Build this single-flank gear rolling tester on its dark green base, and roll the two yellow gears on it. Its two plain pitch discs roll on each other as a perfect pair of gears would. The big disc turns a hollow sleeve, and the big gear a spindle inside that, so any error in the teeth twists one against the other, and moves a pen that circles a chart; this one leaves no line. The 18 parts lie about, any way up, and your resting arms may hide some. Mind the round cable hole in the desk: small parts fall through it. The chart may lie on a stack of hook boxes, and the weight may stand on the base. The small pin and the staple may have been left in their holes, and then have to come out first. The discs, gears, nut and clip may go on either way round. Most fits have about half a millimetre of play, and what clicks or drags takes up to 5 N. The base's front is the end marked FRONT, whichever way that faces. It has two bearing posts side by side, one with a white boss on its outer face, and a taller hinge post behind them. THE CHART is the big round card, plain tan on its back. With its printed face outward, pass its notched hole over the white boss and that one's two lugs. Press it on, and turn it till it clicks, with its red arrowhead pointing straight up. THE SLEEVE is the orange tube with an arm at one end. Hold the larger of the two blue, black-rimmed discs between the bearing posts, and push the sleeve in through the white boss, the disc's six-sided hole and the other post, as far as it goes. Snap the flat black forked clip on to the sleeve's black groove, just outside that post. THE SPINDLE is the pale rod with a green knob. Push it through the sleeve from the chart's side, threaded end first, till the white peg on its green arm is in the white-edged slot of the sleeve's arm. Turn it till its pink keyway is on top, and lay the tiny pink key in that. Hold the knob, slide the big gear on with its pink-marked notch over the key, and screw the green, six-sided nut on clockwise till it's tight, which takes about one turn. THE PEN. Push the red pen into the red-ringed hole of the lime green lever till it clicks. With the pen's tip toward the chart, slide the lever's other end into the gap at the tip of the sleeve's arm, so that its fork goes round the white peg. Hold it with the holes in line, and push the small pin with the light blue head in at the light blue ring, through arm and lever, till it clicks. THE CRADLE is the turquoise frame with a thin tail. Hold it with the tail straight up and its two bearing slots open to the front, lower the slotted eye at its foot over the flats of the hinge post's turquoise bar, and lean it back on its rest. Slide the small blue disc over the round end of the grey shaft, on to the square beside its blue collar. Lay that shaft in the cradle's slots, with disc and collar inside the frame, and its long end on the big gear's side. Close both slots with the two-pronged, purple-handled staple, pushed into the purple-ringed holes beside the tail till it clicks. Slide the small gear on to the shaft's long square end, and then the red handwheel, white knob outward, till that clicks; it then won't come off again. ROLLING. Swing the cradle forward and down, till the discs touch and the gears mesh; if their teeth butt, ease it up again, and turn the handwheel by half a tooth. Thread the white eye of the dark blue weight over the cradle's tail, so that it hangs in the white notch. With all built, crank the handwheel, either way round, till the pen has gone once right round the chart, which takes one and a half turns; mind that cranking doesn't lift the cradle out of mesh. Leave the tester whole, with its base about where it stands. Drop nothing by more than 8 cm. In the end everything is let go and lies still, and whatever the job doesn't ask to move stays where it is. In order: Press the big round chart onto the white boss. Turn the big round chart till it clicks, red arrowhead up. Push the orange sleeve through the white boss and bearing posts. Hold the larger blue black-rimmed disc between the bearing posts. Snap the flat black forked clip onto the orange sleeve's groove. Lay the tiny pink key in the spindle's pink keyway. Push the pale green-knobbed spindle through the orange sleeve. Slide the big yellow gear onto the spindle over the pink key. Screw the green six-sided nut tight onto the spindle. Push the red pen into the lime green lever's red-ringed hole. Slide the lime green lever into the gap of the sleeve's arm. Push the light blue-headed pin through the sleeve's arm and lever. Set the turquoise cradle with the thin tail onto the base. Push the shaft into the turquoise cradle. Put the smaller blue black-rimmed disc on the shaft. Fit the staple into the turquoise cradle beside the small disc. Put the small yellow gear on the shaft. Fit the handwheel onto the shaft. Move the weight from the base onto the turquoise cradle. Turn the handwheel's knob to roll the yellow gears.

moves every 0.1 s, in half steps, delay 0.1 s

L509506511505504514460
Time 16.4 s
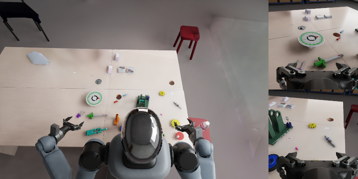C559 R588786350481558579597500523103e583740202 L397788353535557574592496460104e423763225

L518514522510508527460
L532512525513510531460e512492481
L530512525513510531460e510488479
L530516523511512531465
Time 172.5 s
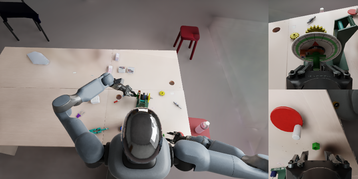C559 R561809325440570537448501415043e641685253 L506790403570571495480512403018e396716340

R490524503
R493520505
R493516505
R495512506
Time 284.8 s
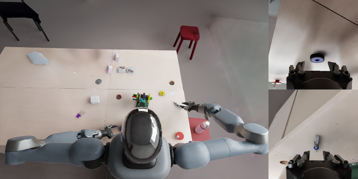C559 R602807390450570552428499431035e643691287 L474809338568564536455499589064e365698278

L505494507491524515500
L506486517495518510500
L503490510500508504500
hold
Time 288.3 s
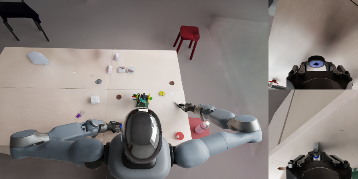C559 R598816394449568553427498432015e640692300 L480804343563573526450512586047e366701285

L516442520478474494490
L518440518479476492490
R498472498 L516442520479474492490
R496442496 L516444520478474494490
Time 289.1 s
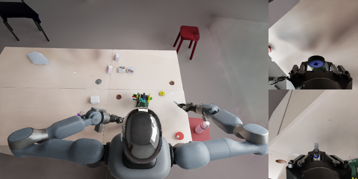C559 R595805388448569551428497431015e643692284 L485785349560577523426542552047e366700287

R457448462499496508490 L511462513486482495490
R454450460499494510490 L511462513486482497490
R453446466501494508490 L511460515486484497490
R455446464501496508490 L511460515486482495490
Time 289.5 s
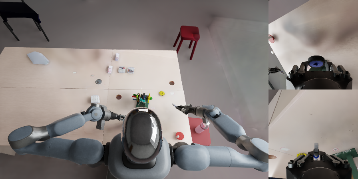C559 R588797379443567548430492429015e644697268 L487778350559578521421550537047e366700289

R451446463501494510490 L508462517486482495490
R451446465499494510490e492510455 L509464515486482497490
R451448467499494508490e493502463 L508462519486482497490e504508518
R449452461499492508490 L508462517486482495490e504510516
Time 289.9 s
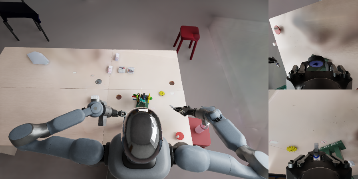C559 R580787372438564545433488427015e643703256 L489771352559578519419556519047e367700293

R447454463497492510490 L509466515484480495490
R444452471497492510490 L509466513484482497490
R444452475499492510490 L508464517486482497490
R442452477499494510490 L506464519486482497490
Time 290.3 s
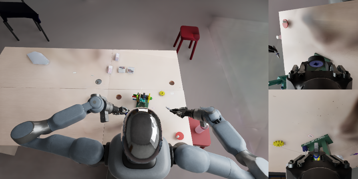C559 R569779364433562540438482424015e641705251 L491764354559579517420560501047e368700297

R440452480497492510490e502488502 L506464517484482497490
R437452482499492510490e505482513 L506462517486480497490
R439458484497492510490 L506464517486480497490
R435460482495490510490 L509464513484482497490
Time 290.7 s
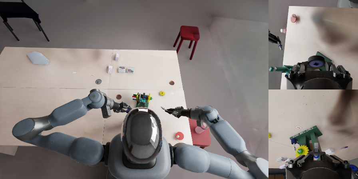C559 R559771361428558537442477422015e641704250 L492758356559579515422561485047e369700301

R439458488497490510490 L508464517484482497490
R437456490499492510490 L506462517486482495490
R436458492499492510490 L507464515486480495490
R434458492497490512490 L507464515484480497490
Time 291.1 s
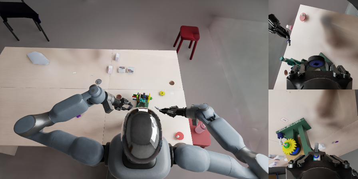C559 R545762358421553530449470419015e643702256 L494751359560579513428560465047e370698306

R436460494497490512490 L509464513484482497490e510504525
R436462494497492510490 L506464517484482497490e510506523
R434462494497492510490 L507466513484482497490
R434462492497490510490 L507464515484482497490
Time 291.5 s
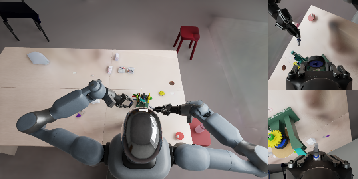C559 R532755357416548524456464418015e644699265 L496744361560579511435556448047e372698310

R436462494497490510490 L509464513484482495490
R440464496497492510490 L507466513486482495490
R462476496499494506490 L503478508492488499490
R470480497499494506490 L502490504
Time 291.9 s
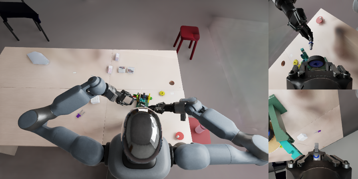C559 R521748355412543518463459417015e644694276 L498738363561579509444551434047e374697313

R468478501499496506490 L500496500
R470482501500496504490e497502528
R476484500500496504490e498506520
R480486498497498506490
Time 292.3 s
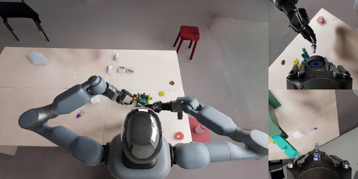C559 R515745355410540515467458416015e644693281 L498737363561579510445550434047e374697314

R484488501
R486490501
R486488499500496502490
R486488499
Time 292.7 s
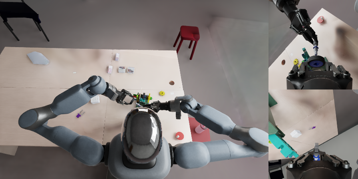C559 R512744355409539514468456416015e644693284 L498737363561579510445551434047e374697314

R490488501500498504490
R492490503
R494492503
R496494502
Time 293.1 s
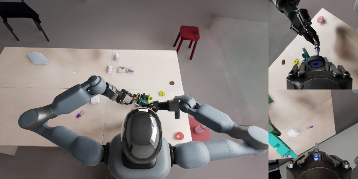C559 R510742355408538513470455416015e643692286 L498737363561579510445551434047e374697314

R498494502
R498494502
R500496502
R500496502
R500496502
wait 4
L507504495504502496490
L513510489511504493490
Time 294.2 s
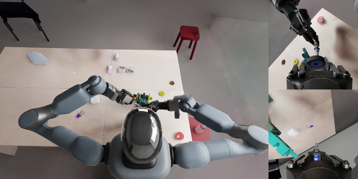C559 R510742355408537513470455416015e643692286 L498737363561578510445551434047e374697314

L511512487506504497490
L509508487
L507504495
L506504497
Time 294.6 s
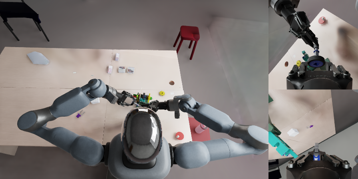C559 R510742355408537513470455416015e643692286 L500738362563577512445555437047e373697312

L508506497
L509506495
L509506495
L509504495
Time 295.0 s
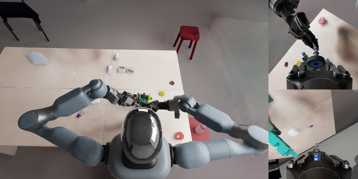C559 R510742355408537513470455416015e643692286 L501738361563577512445555437047e373697313

L507504495
L507504495
L509504495
L509506495
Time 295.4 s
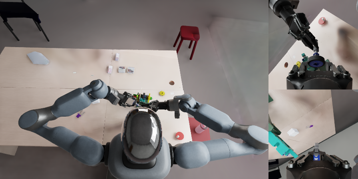C559 R510742355408537513470455416015e643692286 L502739360563577512445555437047e374698314

L509506495
L509504495
L508504497
L508504497
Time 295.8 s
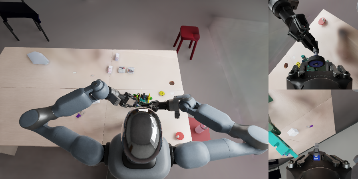C559 R510742355408537513470455416015e643692286 L503739360563577512445555437047e374698315

L509504495
L509504495
L509504495
L509504495
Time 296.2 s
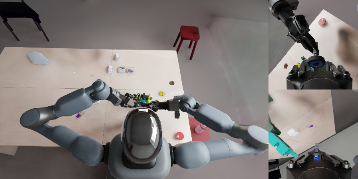C559 R510742355408537513470455416015e643692286 L505740359563577512445555437047e375698315

L506504497
L504502498
hold
hold
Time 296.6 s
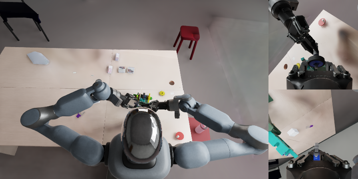C559 R510742355408537513470455416015e643692286 L505740359563577512445555437047e375698316

L502502500500500500514
L500502500500500500509
L500500498500500500507
hold
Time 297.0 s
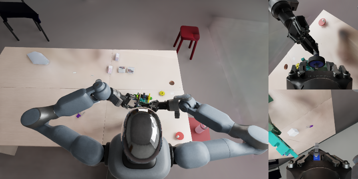C559 R510742355408537513470455416015e643692286 L506740359563577512445555437055e375698316

hold
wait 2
L480478496
L461454492
L444468493501492494483
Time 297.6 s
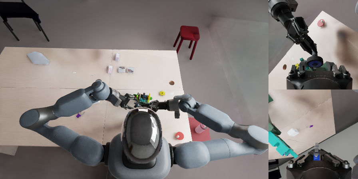C559 R510742355408537513470455416015e643692286 L503738357563577511445554436055e374697313

L437494490497486490483
L441510483493486489488
L447518485495486487500
L443530485493484487500
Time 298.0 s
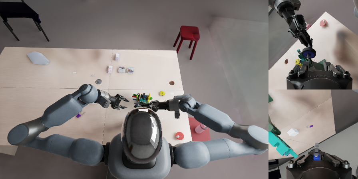C559 R510742355408537513470455416015e643692286 L492736356566573515453556431040e368698296

L440538480491482487500
L461526486495488491500
L461526486493490491500
L449530485493486487500
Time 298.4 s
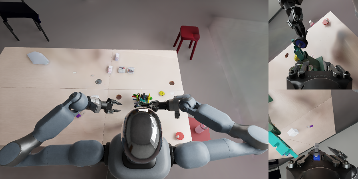C559 R510742355408537513470455416015e643692286 L481741353570568520466556424040e365698273

L437538484491480487500
L459526488493488491500e514468435
L461526490495488491500e515462447
L447532491493484487500
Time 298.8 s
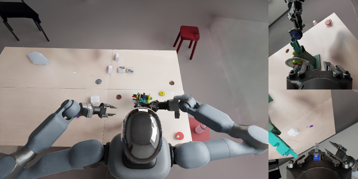C559 R510742355408537513470455416015e643692286 L472747350574563523478555419040e367694256

L433540488491482487500
L454528494493486491500
L454528494493486491500
L447530491493484487500
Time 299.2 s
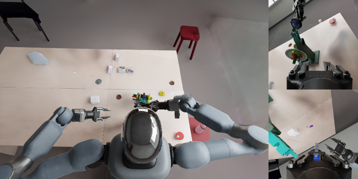C559 R510742355408537513470455416015e643692286 L461753348576558528492552415040e371688245

L431540490491480487500
L452528494495488491500
L454528496495488491500e507482493
L446532495493484487500
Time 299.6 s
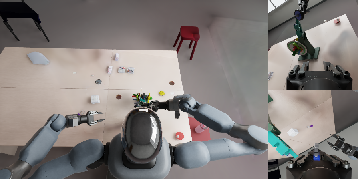C559 R510742355408537513470455416015e643692286 L451759345579552534506549413040e375684239

L430544492489480487500
L450530495495486493500
L450530497495488493500
L446534497493486487500
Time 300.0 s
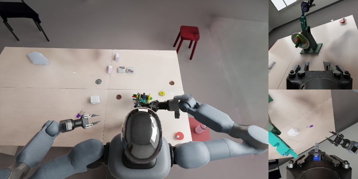C559 R510742355408537513470455416015e643692286 L441765344579547540519544412040e375682238

L430546498491482487500e496516500
L452532498495486493500e501522490
L452528502495486493500
L445532503495486487500
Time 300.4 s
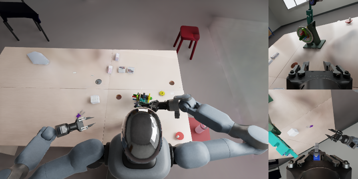C559 R510742355408537513470455416015e643692286 L431772343578543546531537413040e375684238

L432546502493484487500
L452534500493488493500e498528498
L453534504494488495500e499534494
L446534515497486490500
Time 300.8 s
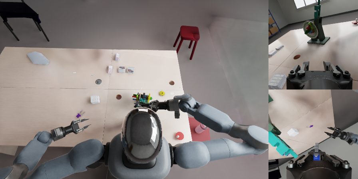C559 R510742355408537513470455416015e643692286 L421779343577539551542531414040e373687240

L435546512493484489500
L453532510495490493500
L455532514497490494500e498544500
L450538519497488492500e498554504
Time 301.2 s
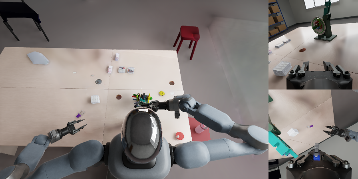C559 R510742355408537513470455416015e643692286 L411786345575535557551524418040e372694242

L438546520493484491500
L454530516497490494500
L457532514496492496500e499540508
L448540521495486491500e499548514
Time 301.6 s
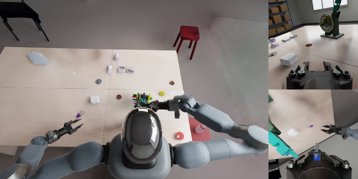C559 R510742355408537513470455416015e643692286 L402793349572532561559517421040e371703245

L439546525495484491500
L458532516496490496500
L458532516496492496500e505550507
L450538521495490491500e514574503
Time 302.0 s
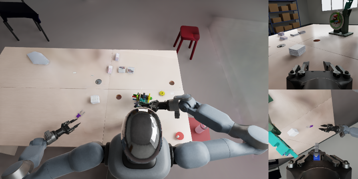C559 R510742355408537513470455416015e643692286 L394800352569530566566511426040e370711249

L441542529495486491500
L456530524498490496500
L464524519498492496500e522566496
L466526515497492494500e529570491
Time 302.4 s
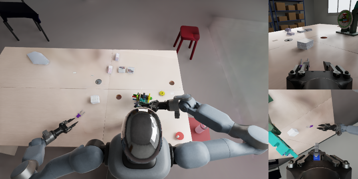C559 R510742355408537513470455416015e643692286 L386807357566529569571505430040e372723251

L466518519498490496500
L470514515500492498500
L479514508e516536505
L484514504498496498500e516536503
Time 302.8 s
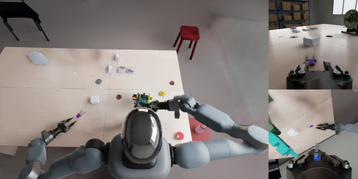C559 R510742355408537513470455416015e643692286 L381811359564528572574502433040e376733251

L483506508
L485504509500498498500
L487508507498498498500
L488510503
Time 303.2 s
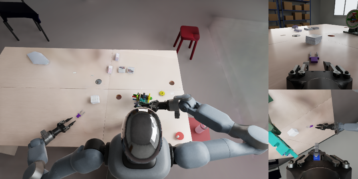C559 R510742355408537513470455416015e643692286 L378813361563527573576500434040e378737252

L490508503498496500500
L492506503e510516499
L498504500e510516499
L496498502
